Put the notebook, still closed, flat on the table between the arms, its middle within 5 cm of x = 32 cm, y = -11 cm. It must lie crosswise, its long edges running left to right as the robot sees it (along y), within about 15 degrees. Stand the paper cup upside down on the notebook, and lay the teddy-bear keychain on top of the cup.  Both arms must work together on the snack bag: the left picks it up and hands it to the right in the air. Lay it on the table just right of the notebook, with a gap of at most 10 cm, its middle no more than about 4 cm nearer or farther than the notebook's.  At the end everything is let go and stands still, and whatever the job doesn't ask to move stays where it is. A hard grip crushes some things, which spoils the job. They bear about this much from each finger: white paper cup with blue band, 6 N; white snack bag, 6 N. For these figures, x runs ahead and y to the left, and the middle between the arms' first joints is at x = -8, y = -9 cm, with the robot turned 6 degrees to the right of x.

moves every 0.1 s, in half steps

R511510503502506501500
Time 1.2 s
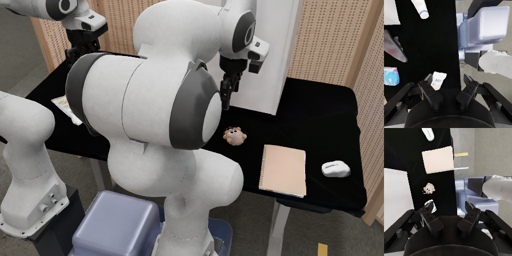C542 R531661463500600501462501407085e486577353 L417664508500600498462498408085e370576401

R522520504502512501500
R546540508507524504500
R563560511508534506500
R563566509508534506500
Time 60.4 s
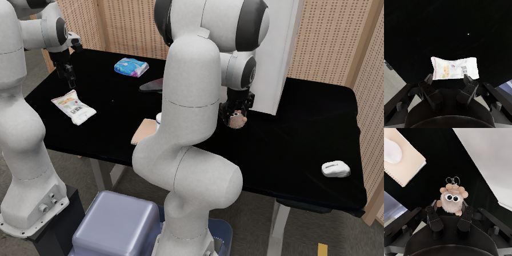C542 R543712500501600500586499551063e512575415 L377709557499600500566501425085e395575465

R412390481
R392414478
R381428477
R383440475
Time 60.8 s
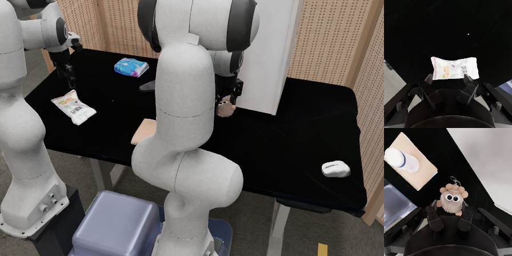C542 R530699502501600501585499552063e505571406 L377709557499600500566501425085e395575465

R415456472
R419462471
R419464471
R407462472
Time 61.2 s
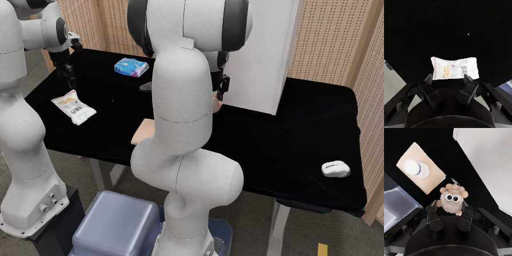C542 R518695502501600501585499552063e502570402 L377709557499600500566501425085e395575465

R422466474
R418466473
R414468474
R405468473
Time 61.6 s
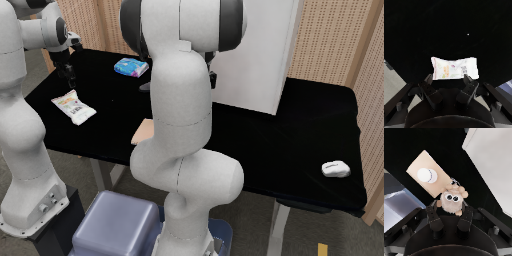C542 R507692503500600501585499552063e499570400 L377709557500600500566501425085e395575465

R424472474
R420476475
R418480475
R408484476
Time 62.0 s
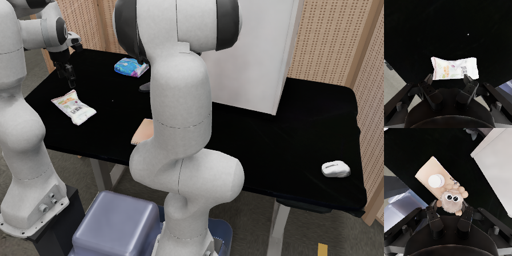C542 R495691503500600501585499552063e497569399 L377709557500600500566501425085e395575465

R425484477
R432492480
R443498481
R448504484
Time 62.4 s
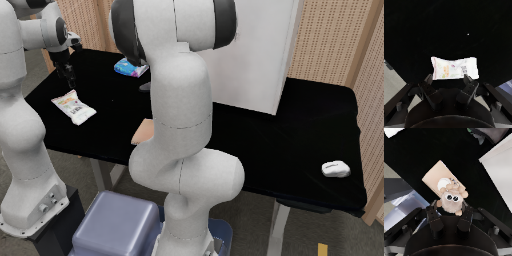C542 R486691502501600501585499552063e496569399 L377709557500600500566501425085e395575465

R451508487
R457510489
R466508491
R476510494
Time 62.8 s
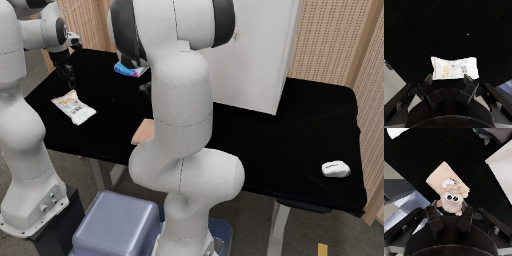C542 R480693501500600500586500552063e495570400 L377709557500600500566500425085e394575465

R480512495
R482514497
R484514496
R484514494
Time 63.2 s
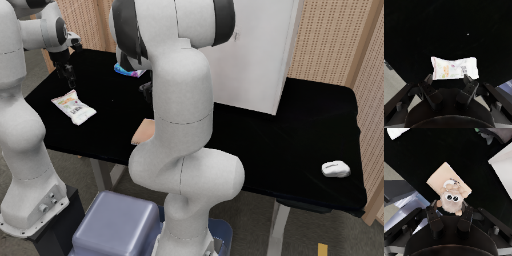C542 R479696501499600500586500551063e495570402 L377709557500600500566500425085e394575465

R486510494
R490504494
R492500494
R494498493
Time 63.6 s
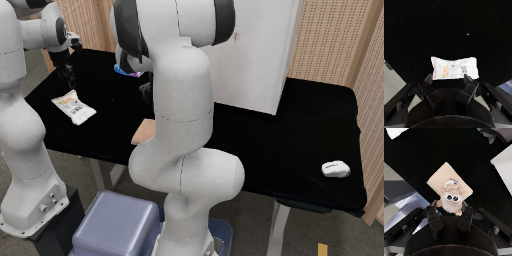C542 R478697501499600500586501551063e495570403 L377709557500600500566500425085e394575465

R496496493
R496496493
R496496495
R500496494
R503496495
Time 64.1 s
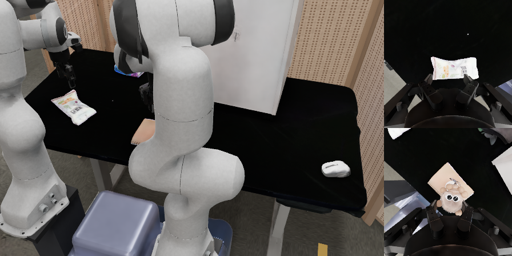C542 R476697501499600500585501552063e495570403 L377709557500600500566500425085e394575464

R505496496
R507496496
R507496496
R505496496
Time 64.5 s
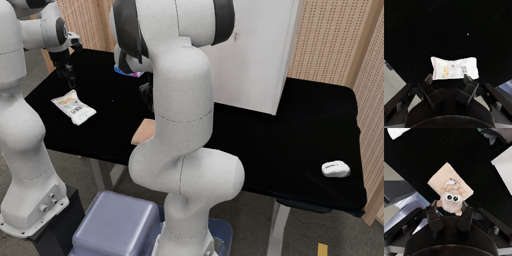C542 R477697501499600500586500552063e495570403 L377709557500600500566500425085e394575464

R503496495
R502498493
R500500494
R501500496
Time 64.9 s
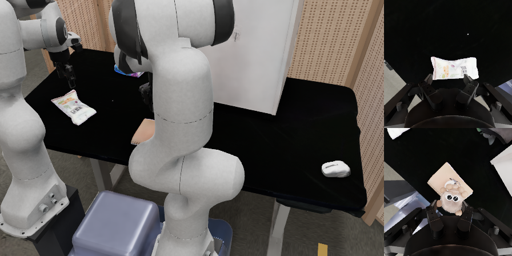C542 R477696501500600501586500552063e495570402 L377709557500600500566500425085e394575464

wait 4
R500506500
R500510500
R502520499
R502530501
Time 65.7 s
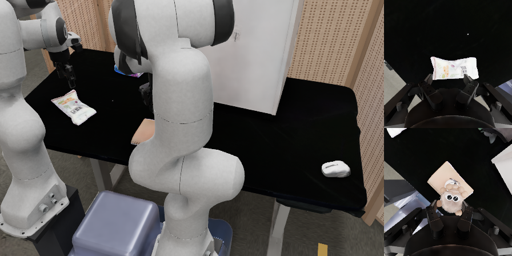C542 R478697500500600500586500552063e495570402 L377709557500600500566500425085e394575464

R501528504
R498532509
R497532511
R495534512
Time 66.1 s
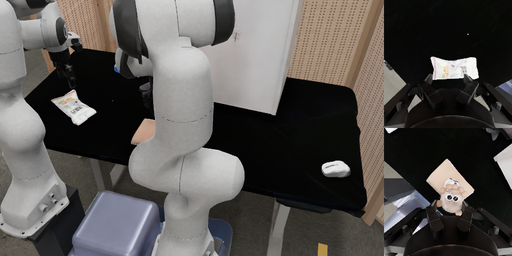C542 R478699499501600500585500552063e495570403 L377709557500600500566500425085e394575464

R495534512
R495534512
R495532512
R495528512
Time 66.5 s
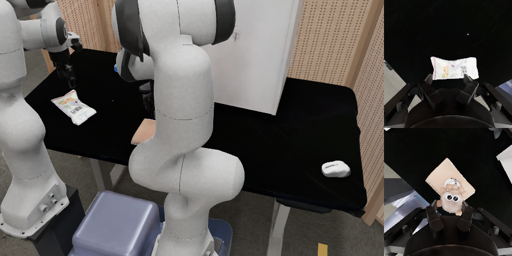C542 R478702499501600499585500552063e496571405 L377709557500600500566500425085e394575464

R495526512
R495522512
R495518512
R495516512
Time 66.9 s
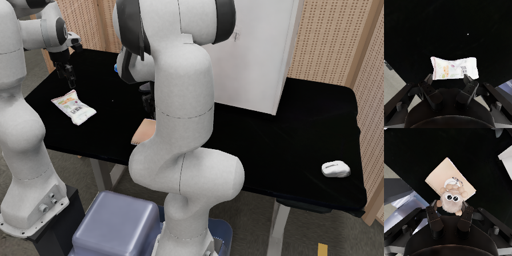C542 R478703499500600499585500552063e496571406 L377709557500600500566500425085e394575464

R495514512
R497512511
R498510509
R500506506
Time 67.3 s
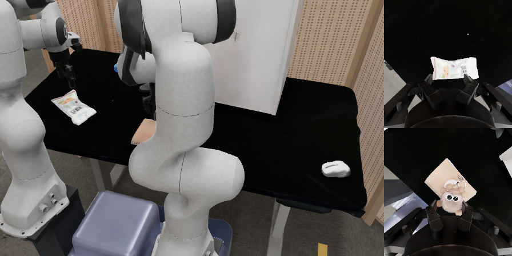C542 R477705500500600500586500552063e496571408 L377709557500600500566500425085e394575464

R500500506
R499498504
R501498504
hold
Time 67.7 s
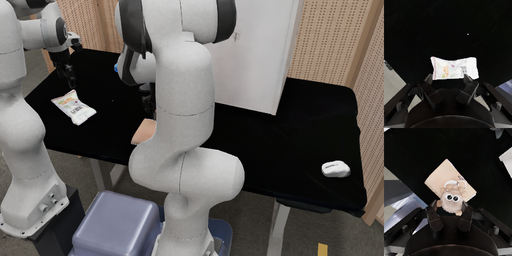C542 R477705500500600500586500552063e497572409 L377709557500600500566500425085e394575464

hold
hold
hold
hold
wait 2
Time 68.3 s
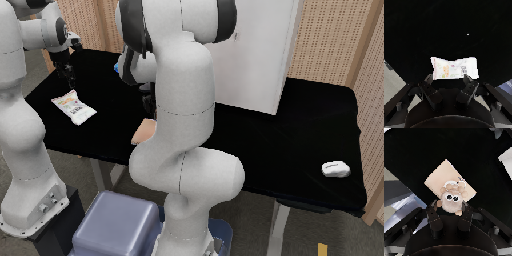C542 R478705501500600501586500551063e497572409 L377709557500600500566500425085e394575464

R499500498498500499522
R499500498498500499522
R499500498498500499520
R498498499500500500512
